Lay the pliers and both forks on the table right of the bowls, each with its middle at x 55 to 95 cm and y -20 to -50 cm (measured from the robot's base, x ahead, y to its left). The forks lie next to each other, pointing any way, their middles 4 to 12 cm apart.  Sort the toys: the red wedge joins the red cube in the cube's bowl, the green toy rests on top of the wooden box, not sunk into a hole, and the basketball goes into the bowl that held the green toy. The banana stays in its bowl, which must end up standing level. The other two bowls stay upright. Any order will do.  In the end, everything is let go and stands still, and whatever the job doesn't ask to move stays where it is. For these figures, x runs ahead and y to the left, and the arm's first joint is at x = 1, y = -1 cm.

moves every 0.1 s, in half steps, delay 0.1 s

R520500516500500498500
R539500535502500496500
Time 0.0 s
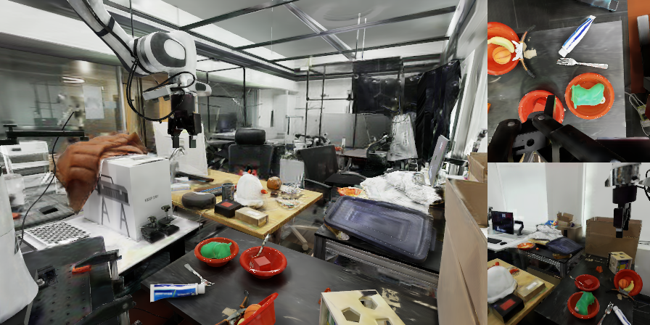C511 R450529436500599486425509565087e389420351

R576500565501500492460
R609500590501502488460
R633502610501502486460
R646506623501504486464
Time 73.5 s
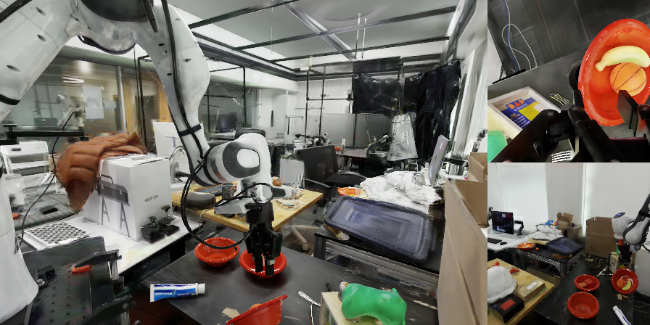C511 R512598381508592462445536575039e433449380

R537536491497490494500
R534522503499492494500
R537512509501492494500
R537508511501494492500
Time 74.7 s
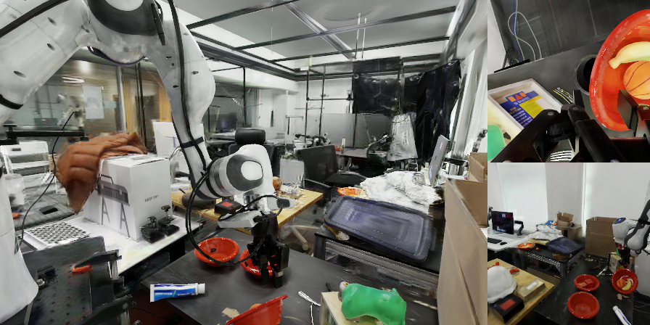C511 R516604379513591461441539571039e436455382

R496496502
R496496500
R496496500
R496496500
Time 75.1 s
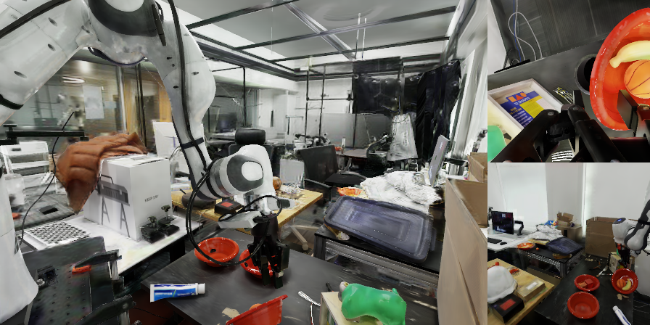C511 R517604379513591461442539571039e437455382

R496496500
R496496500
R496496500
R496496500
R496496500
R496496500
R496496500
R494498501
R494498501
R494500499
R494500499
R496500498
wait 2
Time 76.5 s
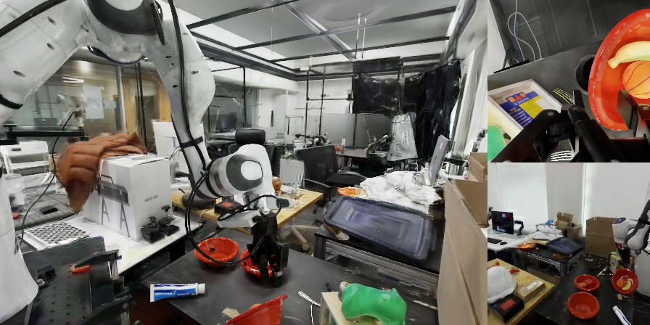C511 R516604379513591462442538572039e436454382

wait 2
R501518492
R505536486
R506550481
R510560479
R514560483
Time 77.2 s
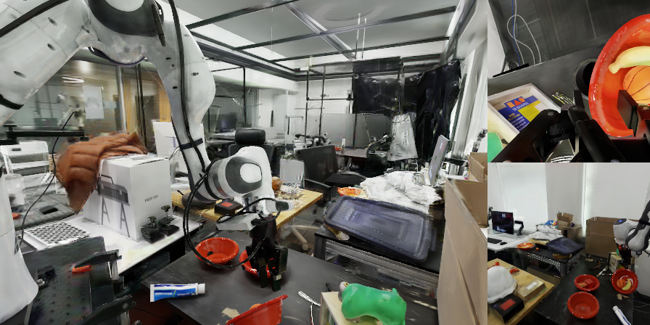C511 R515606377512591461442538572040e437455382

R517556486
R519546492
R522538498
R522530502
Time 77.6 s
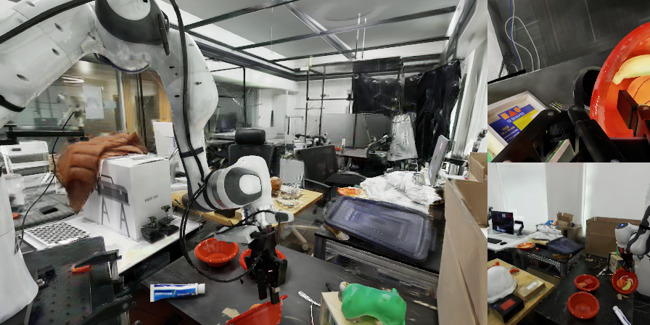C511 R514611374511591461441538572040e439459382

R522524504
R520522504
R520520504
R518518502
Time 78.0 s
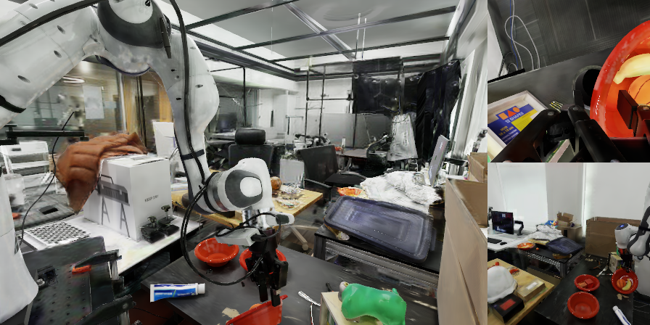C511 R515612374512591461442538572040e440460383

R512514501
R508508501
hold
R500498500500500500460
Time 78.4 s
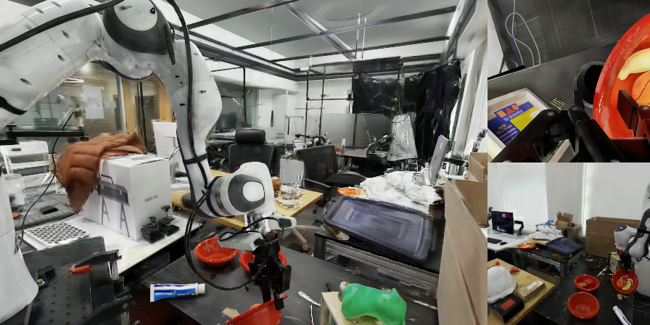C511 R517615375513591461442539571040e442463383

R498496500500500500460
R496496500500500500462
R496496500500500500471
R496496500500500500481
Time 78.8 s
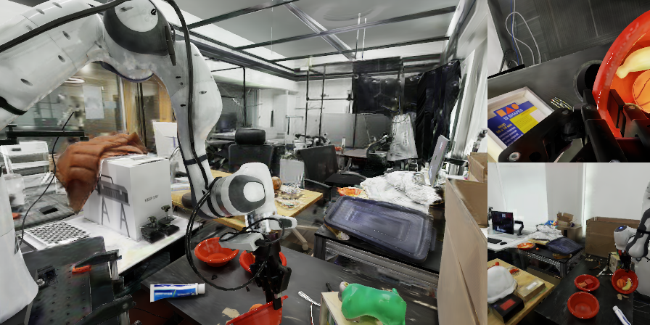C511 R517615375513591461442539571018e442463384

R496496498500500500483
R496496498500500500483
R496496498500500500483
R496496498
R496496498
R496496498
R496496498
R496496498
R496496498
R498496500
R500496500
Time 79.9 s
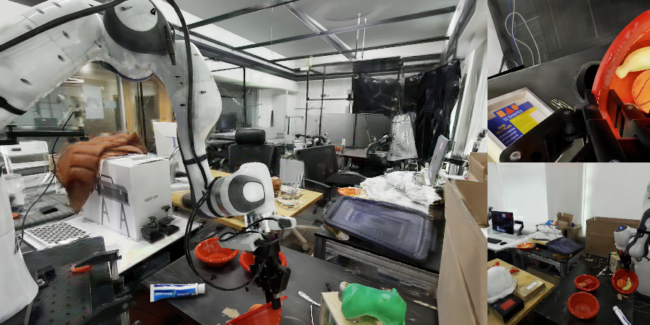C511 R517615375513591461442539572017e442463384

R500496500
hold
R502506496513500509490
R503514494528500516490
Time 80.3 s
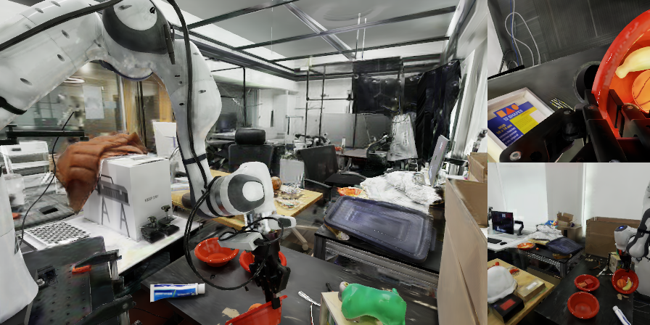C511 R517615375513591462442538572017e442462382

R503522492540500524490
R507524485549500528490
R509528489551500527490
R512532497553498527490
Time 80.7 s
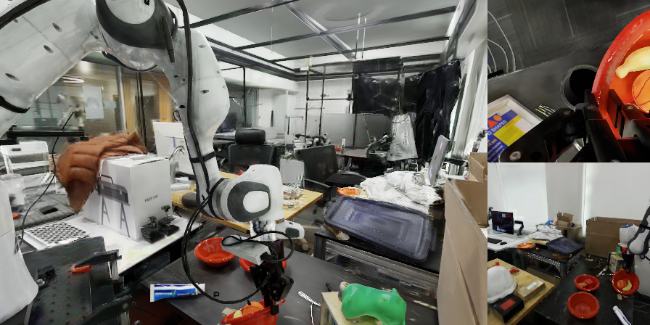C511 R516618373503597477439520577017e449461369

R511540507553498525490
R507550513551498527490
R507562515551498529490
R510572517551500529490
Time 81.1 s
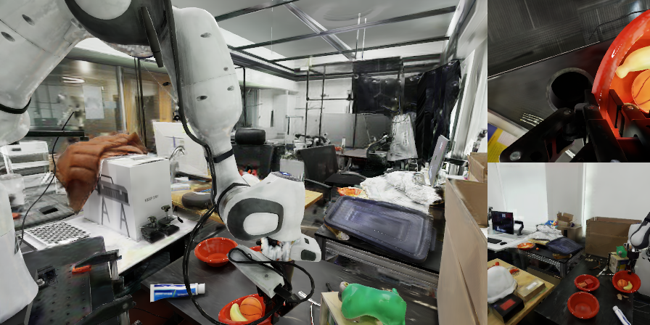C511 R515620371490600501438494578017e456463347

R517576512551500527490
R525576508551502525490
R527566510544502520490
R527556514538502517490
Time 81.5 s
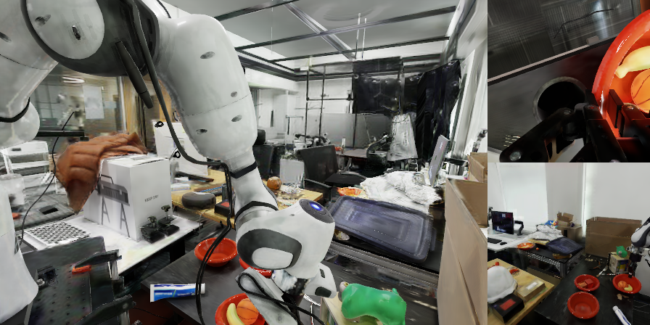C511 R514628369477595520440470574017e460473332

R524540520527502512490
R520526524521502508490
R518516524514502505490
R514510523512500503490
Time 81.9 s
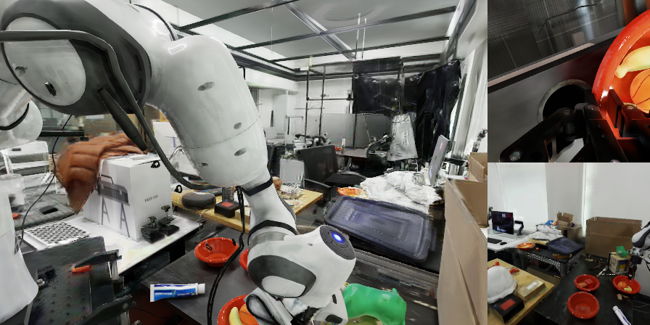C511 R516633369473592529442460571017e462482325

R512508517510500503490
R509510513510502503490
R509510509508502503490
R507510505506502501490
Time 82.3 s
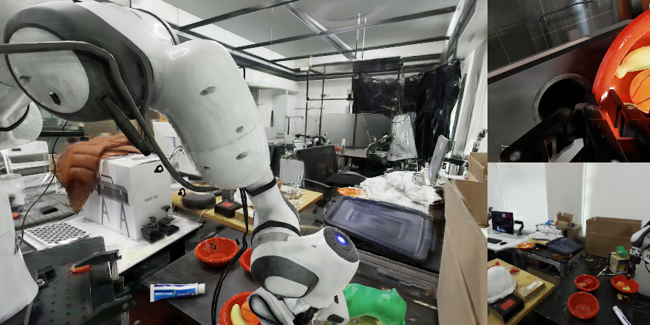C511 R517633371472591532442458570017e462483325

R504506504
hold
R500500500500500500519
R500500500500500500519
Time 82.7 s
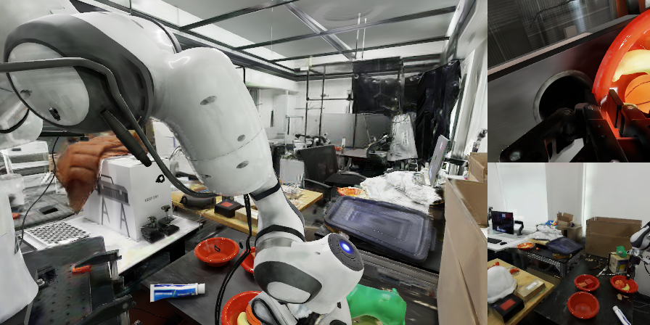C511 R518634371472590534443456569017e463486324

R498500500500500500519
R498500498500500500512
R498498498
hold
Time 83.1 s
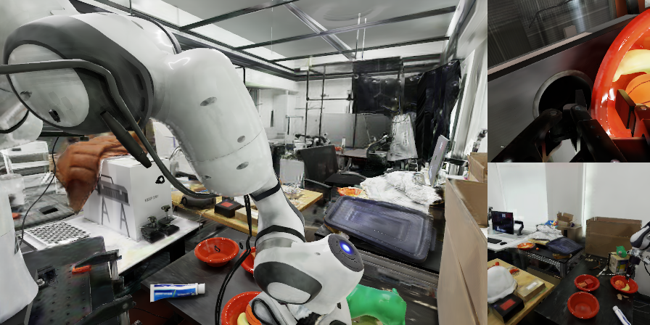C511 R518634371472590534443456569036e463486324

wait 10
R505474493495490494500
R511452487491480489500
R501430510484460481532
R485416534476446474532
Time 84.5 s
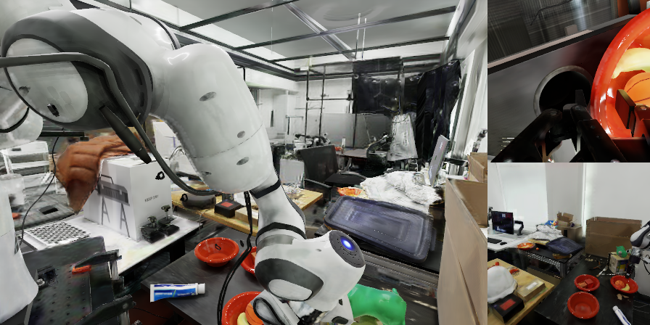C511 R519632371473590533439457566037e462483325

R459436576473442472530
R441460606473446472521
R438490594476454474513
R448510571476462476500
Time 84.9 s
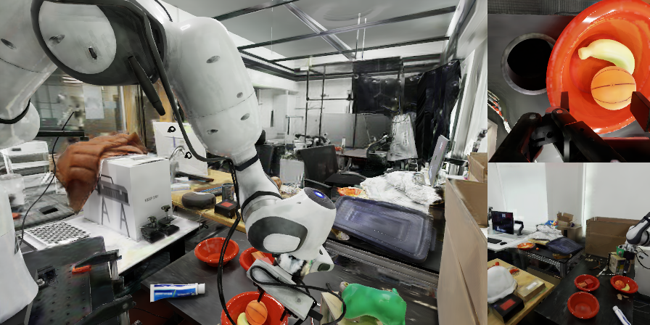C511 R514623384476595519418470549066e461473335

R469520531482476482500
R486522505487488487500
R503514488491498491500
R510506483493502493500
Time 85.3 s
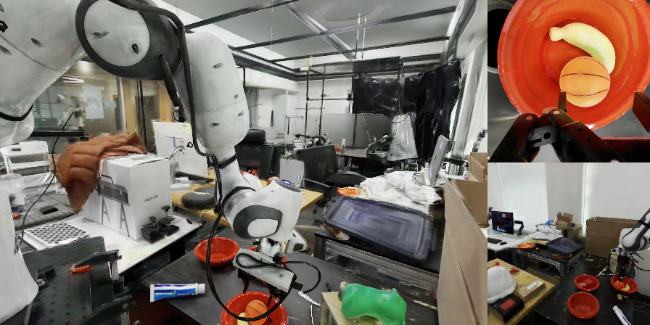C511 R507626393480598509410478539068e460471346

R513504487495502492500
R511502493495502492500
R510502497497502492500
R508502497495502494500
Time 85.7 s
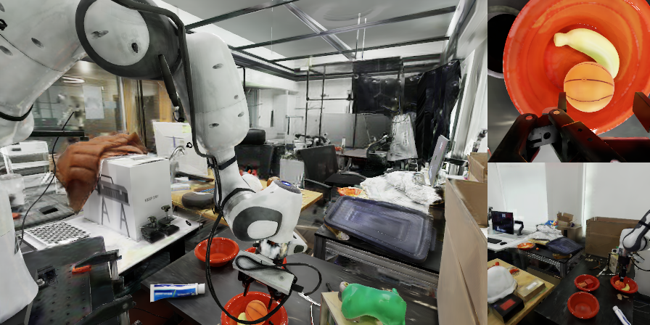C511 R508627391481598509410480539068e460471347

R504502498
hold
hold
hold
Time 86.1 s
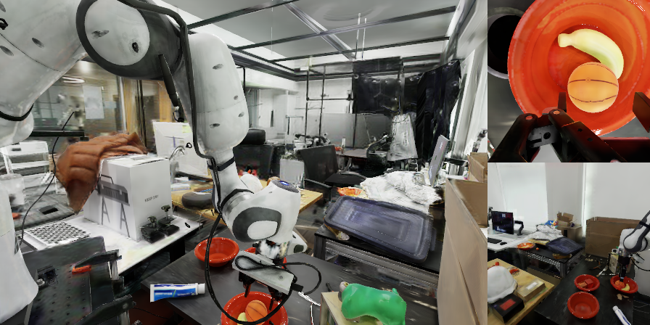C511 R508627391483598507410482540068e460471347

hold
hold
R502498498
R502496498
